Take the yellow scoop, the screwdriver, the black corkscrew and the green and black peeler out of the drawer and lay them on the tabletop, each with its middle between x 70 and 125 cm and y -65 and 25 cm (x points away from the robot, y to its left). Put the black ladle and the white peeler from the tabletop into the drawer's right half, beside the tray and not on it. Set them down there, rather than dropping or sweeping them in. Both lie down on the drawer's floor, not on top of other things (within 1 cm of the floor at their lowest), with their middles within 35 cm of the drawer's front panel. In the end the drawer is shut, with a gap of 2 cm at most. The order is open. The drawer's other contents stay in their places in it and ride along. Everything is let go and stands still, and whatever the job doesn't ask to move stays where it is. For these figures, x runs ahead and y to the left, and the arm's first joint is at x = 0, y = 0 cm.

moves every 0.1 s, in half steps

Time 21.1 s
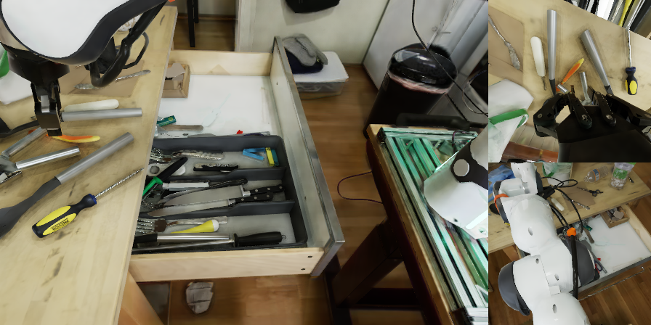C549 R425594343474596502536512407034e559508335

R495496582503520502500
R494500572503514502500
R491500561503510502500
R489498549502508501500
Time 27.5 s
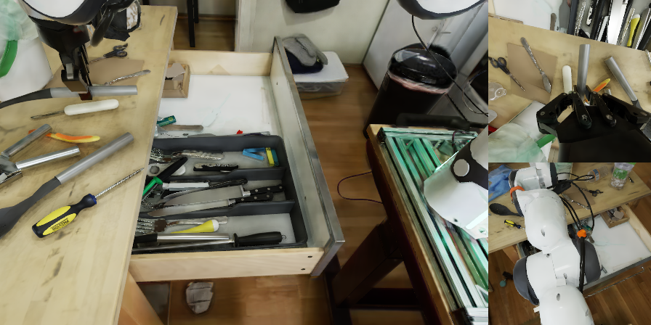C549 R430594366489599511526514404020e556514341

R497502501
R495500502
R494498503
R494498503
R494498503
R494500503
R494500503
R496500503
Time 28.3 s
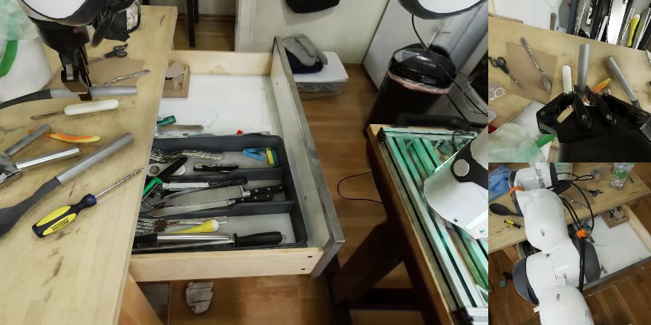C549 R430594366489599511526514405020e556514341

R496500503
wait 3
R523498504
R549496507
R579492506
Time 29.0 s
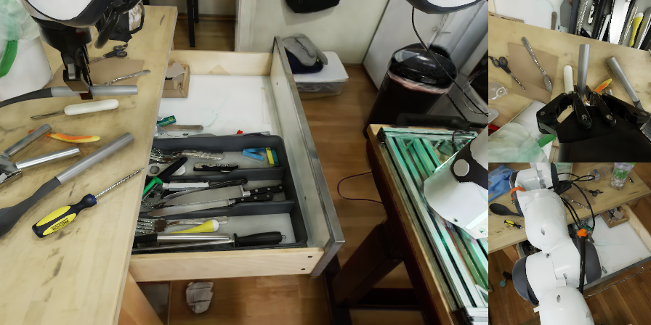C549 R431594367487598512526515405020e558511341

R608488503
R625482499
R607484494
R610488495
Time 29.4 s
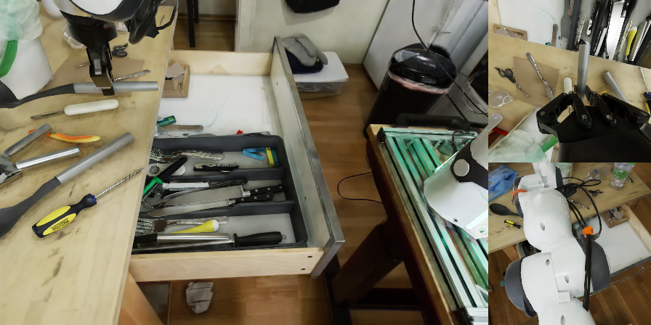C549 R441592369487598512526515405020e564500340

R612490501
R620492508
R600494506
R598494514498508499490
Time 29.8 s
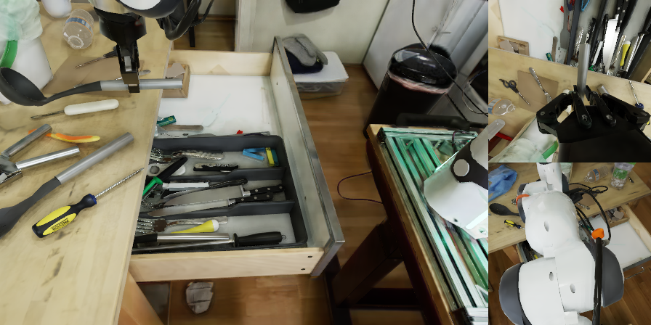C549 R454592372488599512526515405020e573489340

R596494524497516501490
R596496533497522501490
R593500547499532502490
R587502553499538502490
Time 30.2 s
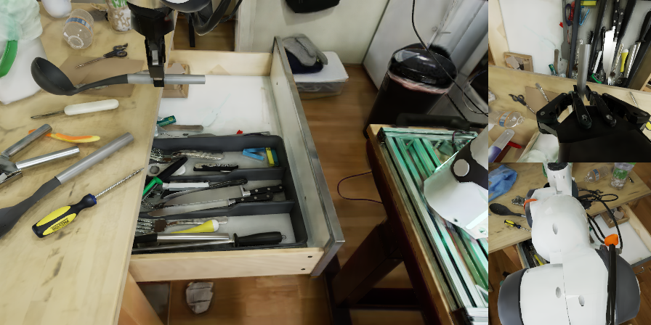C549 R466592379490599513517514403020e579483341

R581502557499540502490
R576504561499540502490
R572504563499540502490
R569504564499540502490
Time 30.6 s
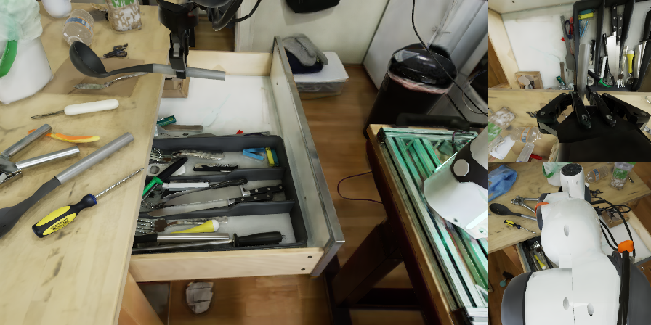C549 R476593390492599514500514401020e583480343

R568504566499542502490
R567504568499542502490
R566504567499542502490
R565504568501542503490
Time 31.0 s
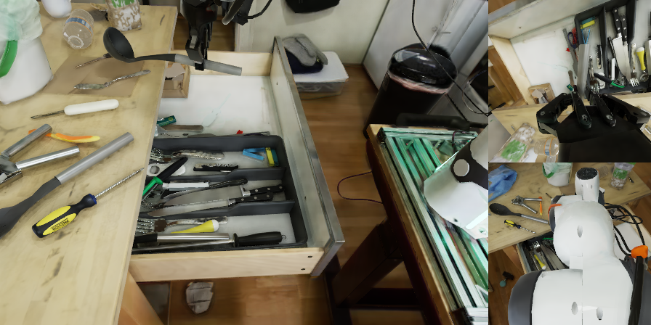C549 R484595400495599515484514402020e585479345

R565504568501542503490
R563504568501542503490
R563504568499542502490
R563504568499542502490
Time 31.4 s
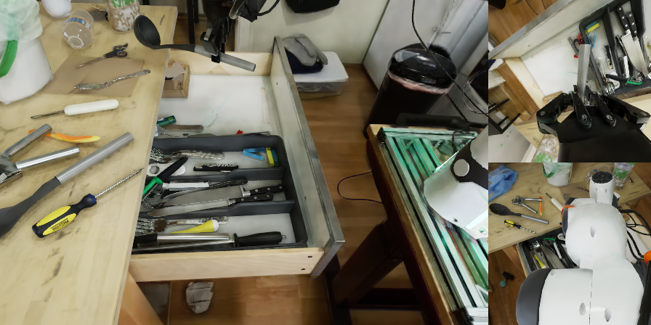C549 R494596412498599517466515407020e587478347

R561506567498542503490
R560512566498542503490
R555520565498544503490
R547522556498542503490
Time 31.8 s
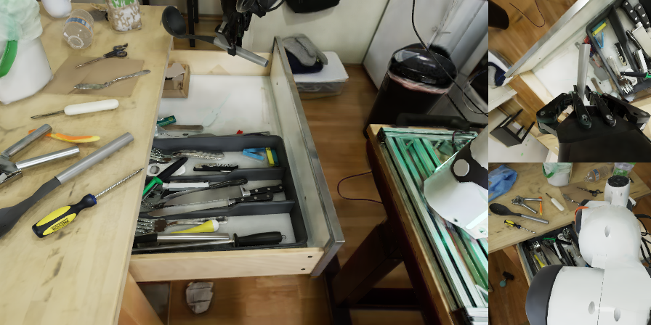C549 R505598425502598517448516416020e588479350

R539538554498542503490
R533552555500542504490
R524554548500538504490
R518570542500528504490
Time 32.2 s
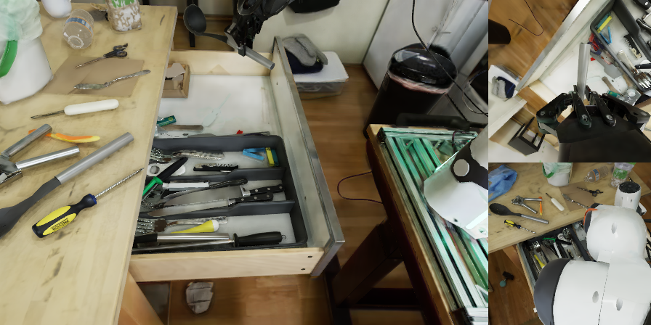C549 R511603433504598517435516426020e585481353

R512580539498518503490
R510588540498512503490
R502570529498508503490
R494576522498506503490
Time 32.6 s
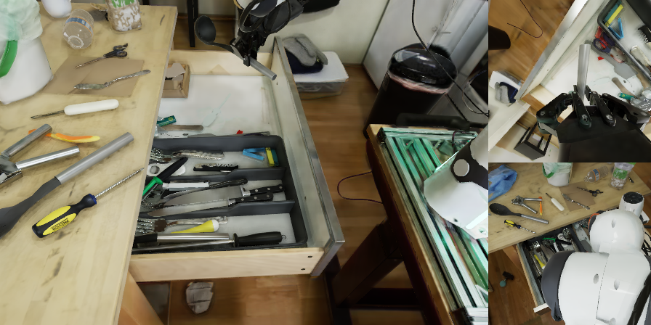C549 R515614439505598517431516430020e580486356

R487580518
R483592518
R482576515
R483582518
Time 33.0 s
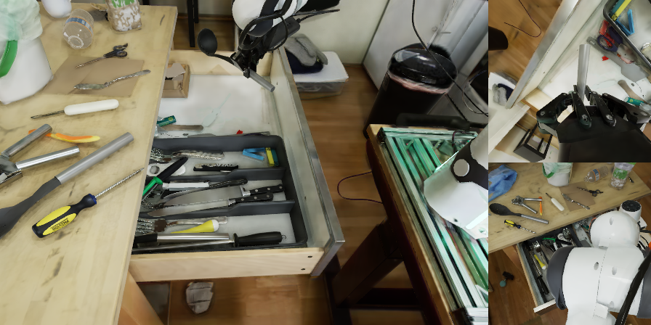C549 R515625440505598517430516430020e576491359

R482586520
R482596520
R483580518
R484584516
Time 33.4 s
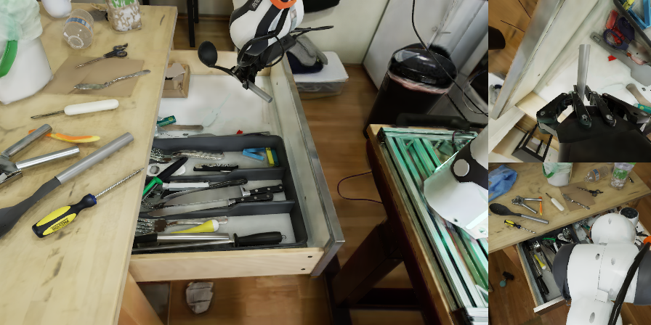C549 R515637442505598517430516430020e571498363

R483584514
R482582511
R483570509
R484562507
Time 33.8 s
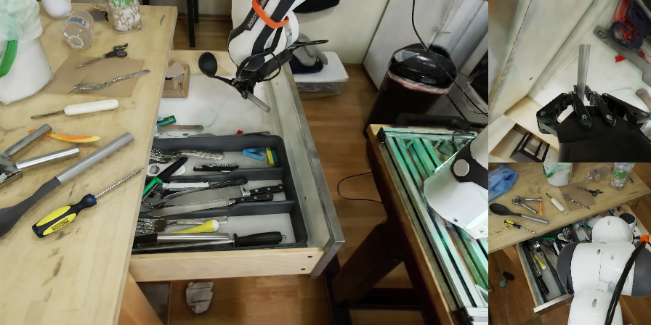C549 R515647443505598517430516430020e567505366

R485552506
R484546505
R486542504
R486534504
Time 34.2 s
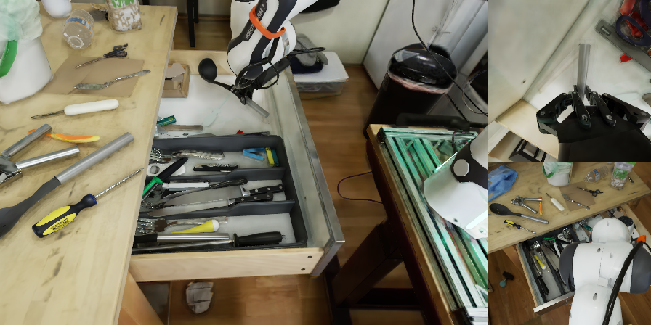C549 R515652444505598517430516430020e566509367

R487532502
R487530502
R488530500
R490530501
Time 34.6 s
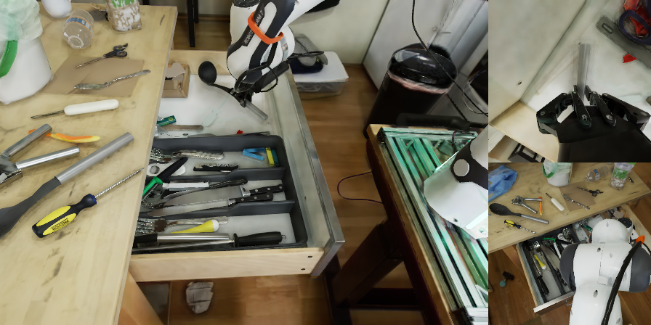C549 R514655444505598517430516430020e565511368

R490524501
R490518501
R490516501496502503514
R490516501496502503514
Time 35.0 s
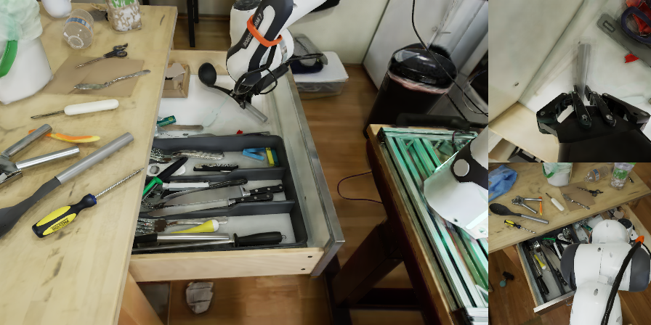C549 R514657444505598517430516430020e564512368

R493514501496502503514
R497512498497502501507
R499510497
R500508496
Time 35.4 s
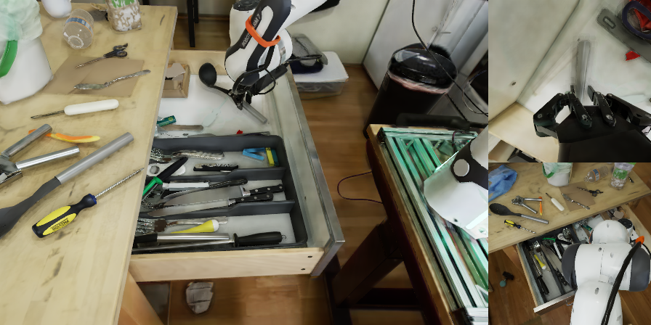C549 R513657444504598517430515430034e564513369

R500508496
R500506496
R502504497
hold
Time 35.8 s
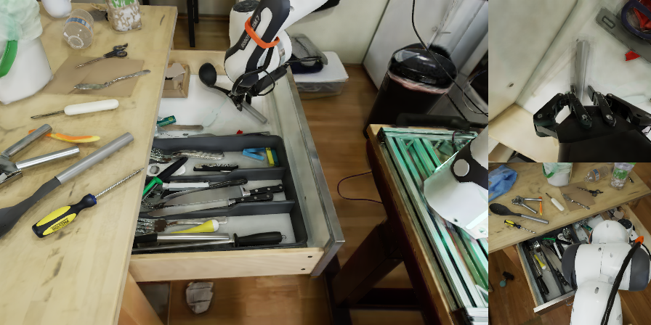C549 R513658444504599516429514431034e564514369

hold
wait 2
R500472496
R500444496
R499398493
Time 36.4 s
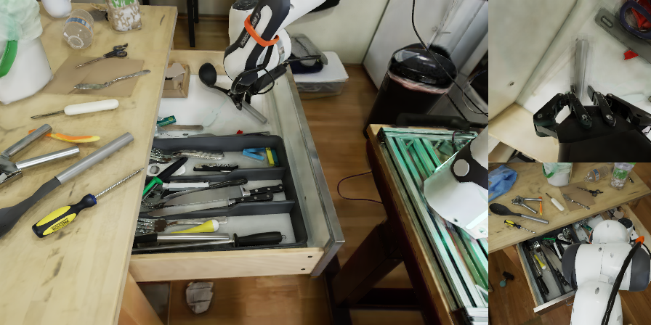C549 R512656444504599516429514431034e565512369

R504358489
R505354459496490500524
R510366425490482501524
R514412398487474502520
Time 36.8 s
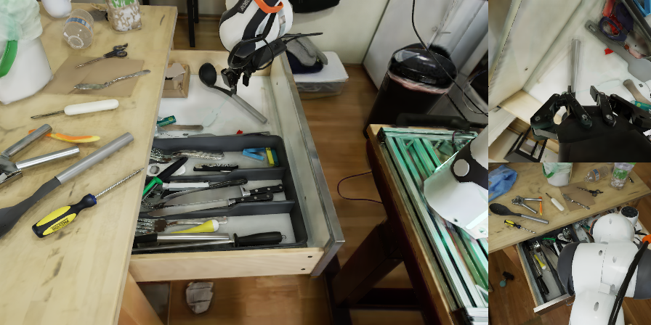C549 R508638441501599513432510427051e569502365

R516450385486468501511
R516478385486468501500
R514490386485466503500
R511492391484468505500
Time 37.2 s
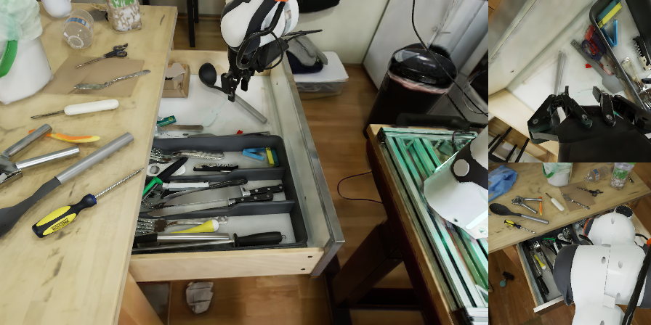C549 R507636425498600504445503417058e574494363

R507488398483468506500
R506486400483470506500
R504486399483468506500
R507486398483470506500
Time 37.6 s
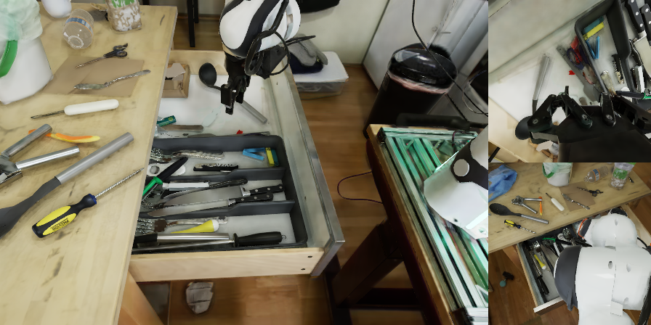C549 R504636411495600494460493409058e577492363

R505488397483470506500
R506488396483468506500
R506488400484468505500
R507488401484468505500
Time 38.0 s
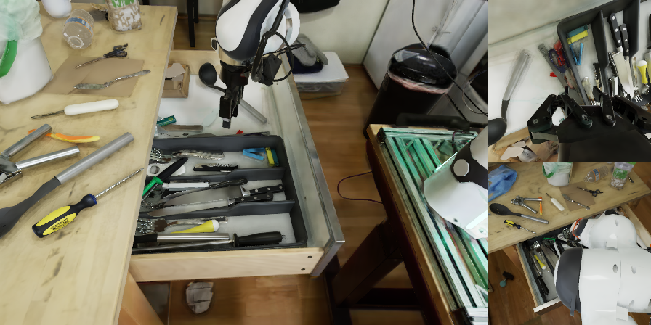C549 R502636396494598484476483404058e578490363

R507488401484470505500
R508490404484470505500
R508490404484470505500
R506490403484470505500
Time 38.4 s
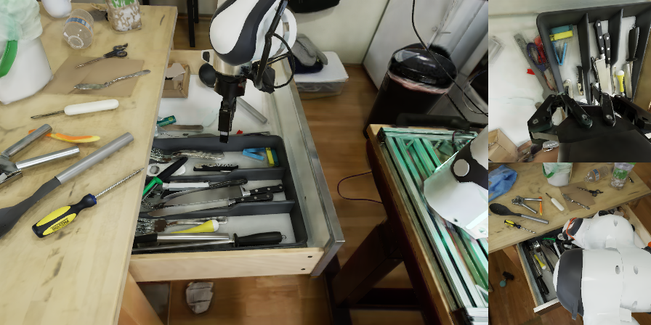C549 R500636382494597475490474404058e578490362

R507492405485470506500
R507492405485470506500
R507496405484470505500
R508498408484470505500
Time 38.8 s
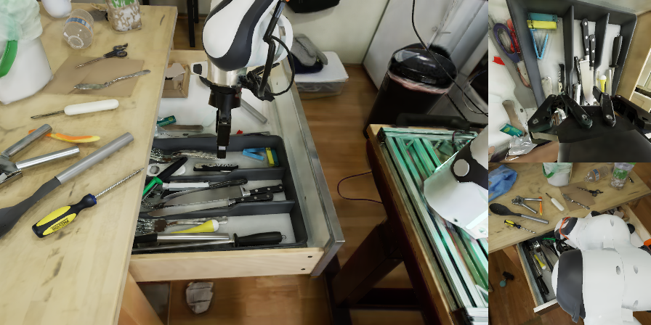C549 R498635366496593464509465407058e578490362

R505504409484470505500
R503512410484468505500
R501518413484470505500
R498526418489480503500
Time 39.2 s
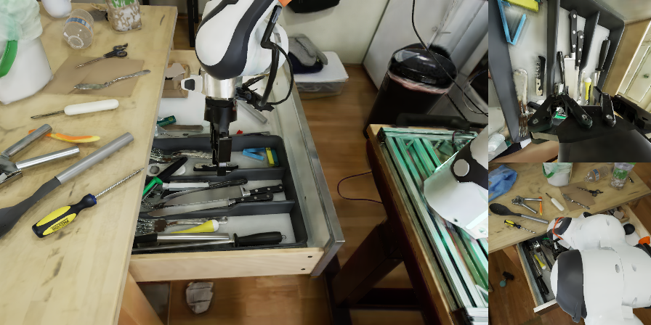C549 R497635353499590457523458412058e577490362

R496530429495488502500
R497532441
R495530451
R495528460
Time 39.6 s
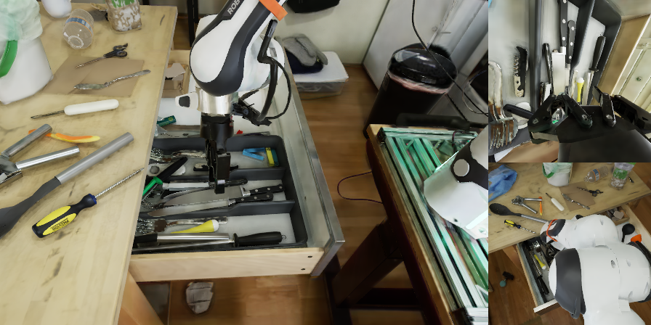C549 R497638341501588453529454416058e575493361

R496522475
R496522482
R498522487
R498522487
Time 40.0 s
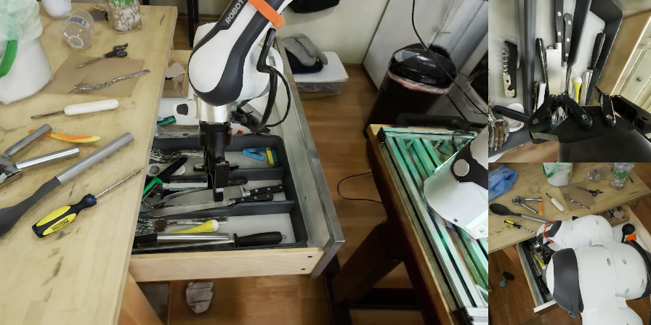C549 R496640338501588453530454416058e573494360

R497522485
R497522485504504500500
R498522483505504498500
R498520487505504498500
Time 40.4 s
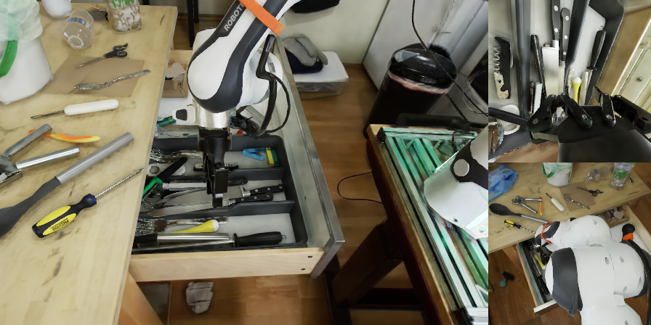C549 R496641335501588452530454416058e572495360

R499516493505504498500
R499514497505506498500
R500512500505506498500
R499512502505506498500
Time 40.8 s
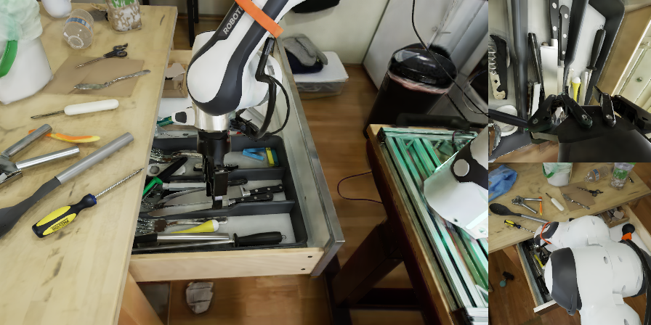C549 R496642334501588452530454416058e572495360

R499512502505506498500
R502510501505504498500
R503508499
R503504502
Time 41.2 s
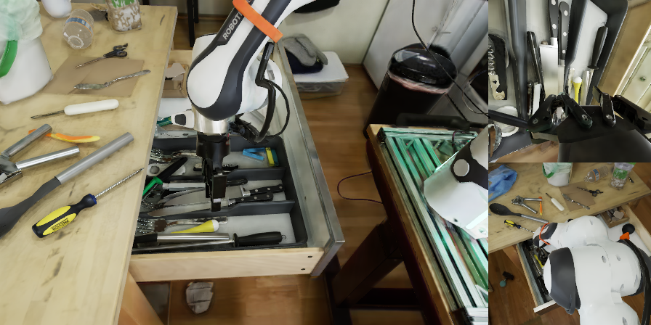C549 R495643334500589454529455415058e571496359

R504502505
R506500506
R506498506
R505498503
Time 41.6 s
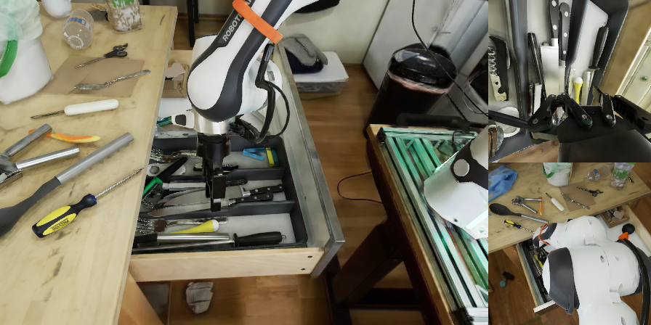C549 R495644334500589454528456415058e571496359

R504498500
R504496500
R504496500
R504496500
R502496501
R502496501
R502496501
R501514489500500500478
R500532479498500499478
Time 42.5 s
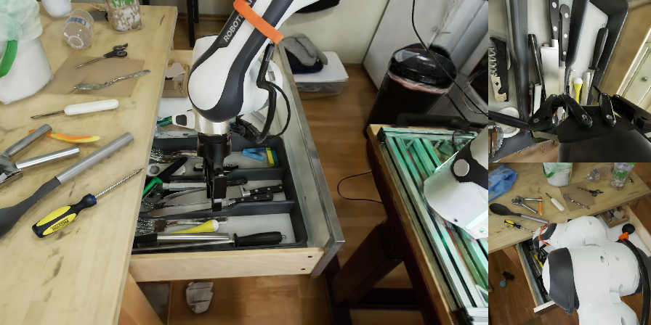C549 R496644334501589454528456415049e571496359

R498534478498500499482
R493544475497500501491
R490548476
R488546477
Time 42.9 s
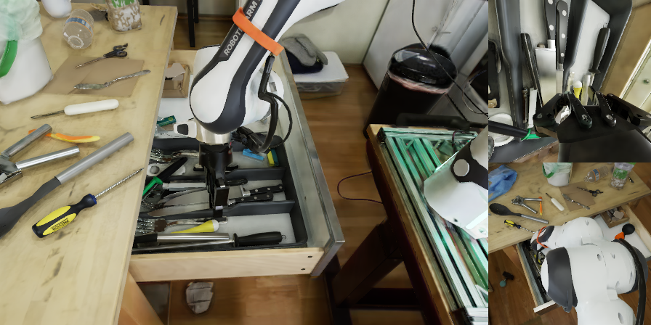C549 R497648331502589455529456415035e569498358

R487544479
R484540480
R482534483
R479532484
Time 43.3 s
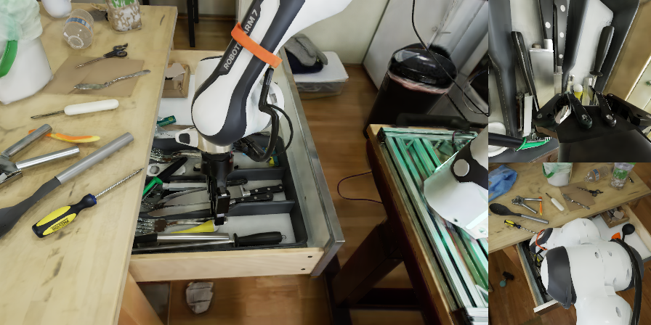C549 R498652329502589455529457415035e567500358

R479530484
R479530484
R480528487
R481524489
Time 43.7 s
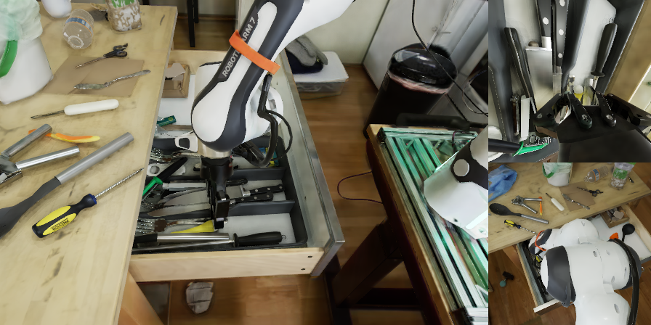C549 R498653328502589455529457415035e566502358

R480520491
R482516492
R482514492
R483516493495502502464
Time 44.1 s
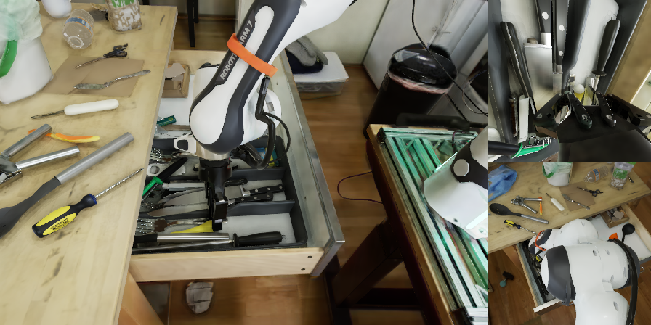C549 R497654328502589455529456415035e565503358

R488514493496502500464
R493510496496502500468
R497508496496500500473
R500508496496500500474
R500508496496500500474
R500508496
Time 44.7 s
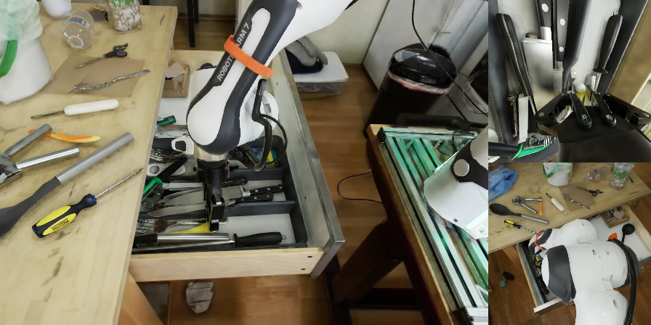C549 R495655328501589454529456415026e565504359

R500508496
R500508496
R502508497
R502508497
R502508497
R502508497
R502508497
R502508497
R502508497
R501504498500502500490
R503502499
R503498499502506501490
R504496500502508501490
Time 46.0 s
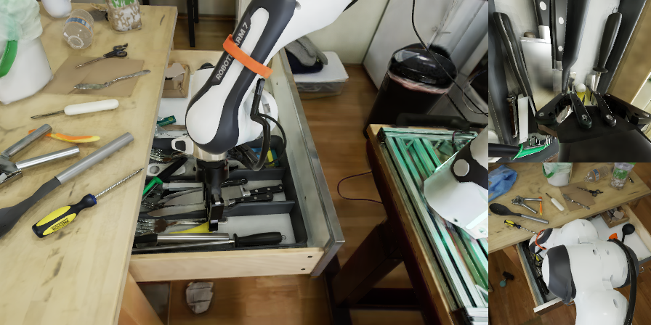C549 R495655327500589453527455415026e565505359

R503492502503508502490
R505490503504508500490
R509484505508512502490
R509478508511516501490
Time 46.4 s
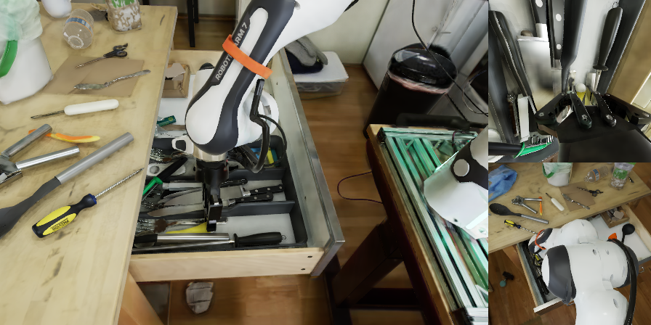C549 R494655327498589454525455414026e565505359

R513466510517518503490
R517452510521518503490
R528434511524516502490
R541418514526514503490
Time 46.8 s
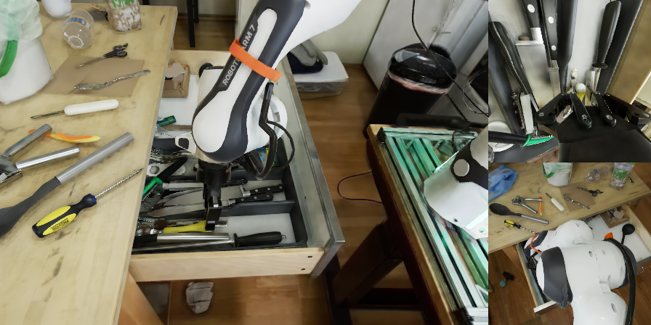C549 R494653327493592461519463409026e567500355

R575400517522510501490
R608390520521506500490
R623368521518500501490
R602390518514500499490
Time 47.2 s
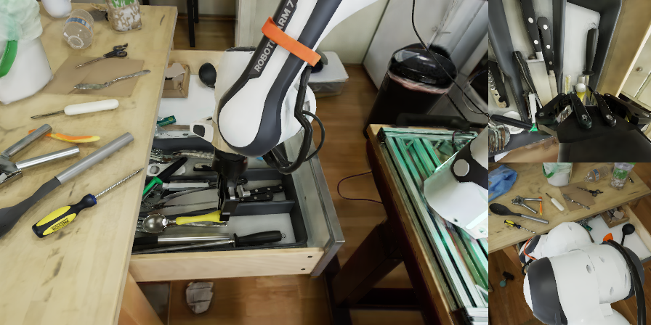C549 R503642329491594468519470406026e575488350

R597376515513496501490
R579358510509490500490
R570334507507484499490
R553364507505486498490
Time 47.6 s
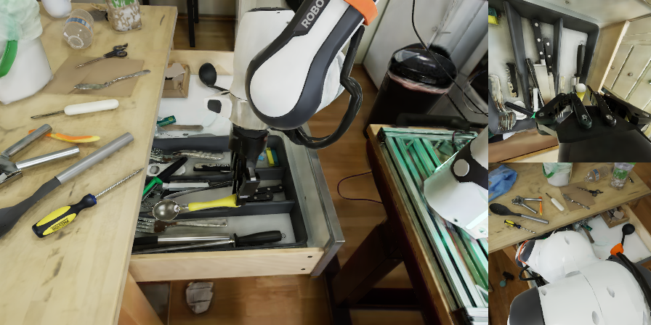C549 R509625329492595470525473407026e590477345

R543356508507482499490
R539354508508478498490
R507352495508472498490
R476350482510470499490
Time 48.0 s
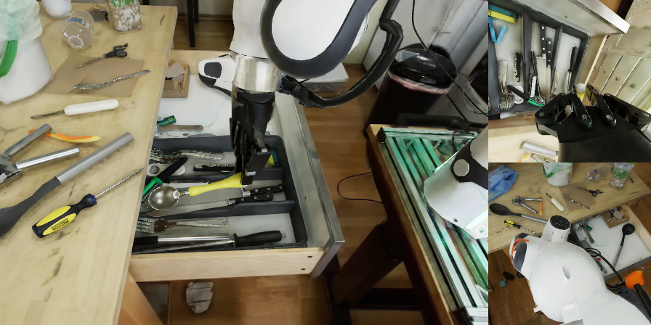C549 R510606327495595470537474411026e603469340

R448384473509474500490
R435420468507478499490
R430454465506480497490
R447478475506486494490
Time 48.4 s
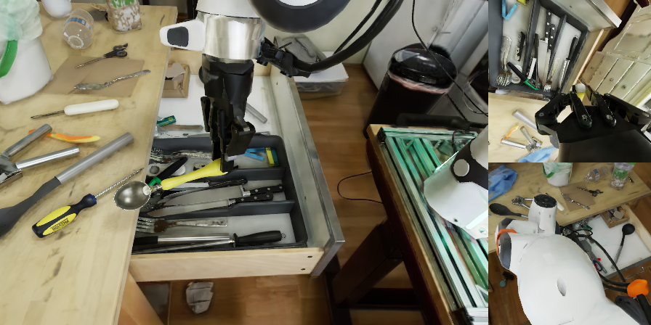C549 R501593322496596472548477416026e605469338

R441490474506488494490
R432494473505488496490
R422494468505486496490
R435492473505490496490
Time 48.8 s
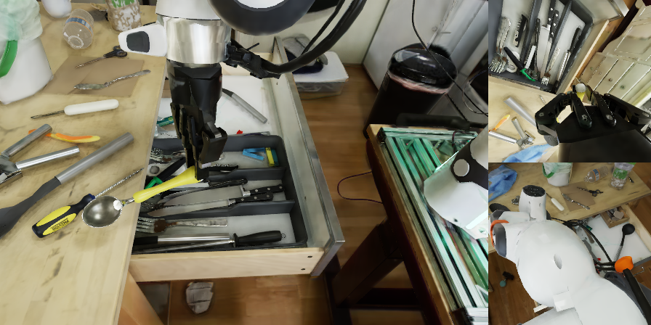C549 R492592317498596472555478419026e597472339

R431492472505490496490
R426492472505490496490
R419490468505488496490
R433490476505490496490
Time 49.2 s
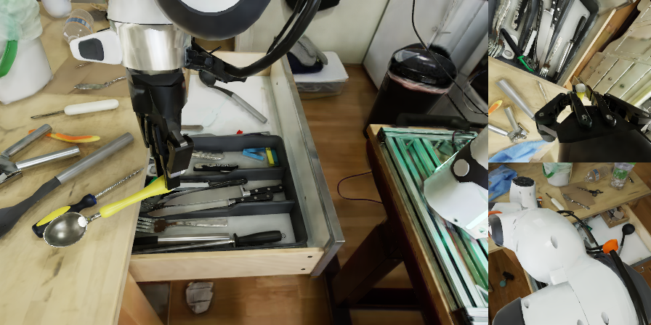C549 R481592312500596472560478423026e588477340

R430494474506490497490
R425498474507488495490
R416498469507488495490
R431498475506492497490
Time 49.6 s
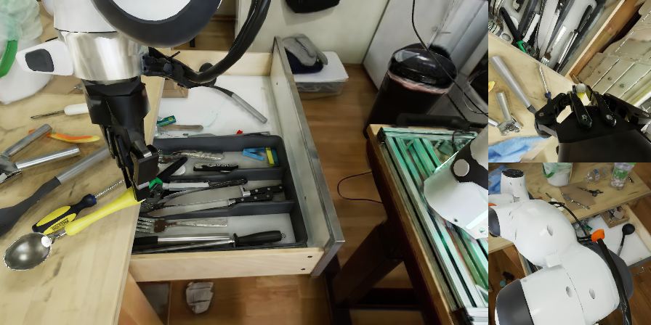C549 R469592306503596472566478429026e578484340

R435520477506494497490
R444536482506496497490
R449542485508498498490
R461532492508500498490
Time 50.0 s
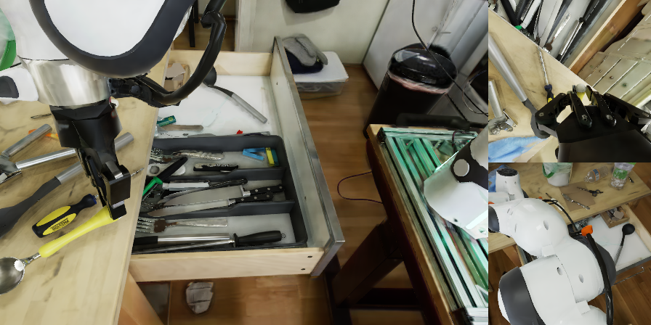C549 R462597301503596472569477431026e571491339

R470528499508500498490
R477522503508502498490
R483520506508502498490
R485518506508502498490
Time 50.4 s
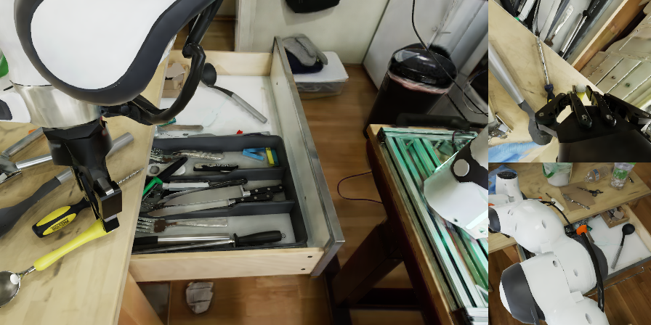C549 R459603299504596472569477432026e566497339

R489512508510502499490
R492508509510502499490
R494506510509504500490
R496506511509504500490
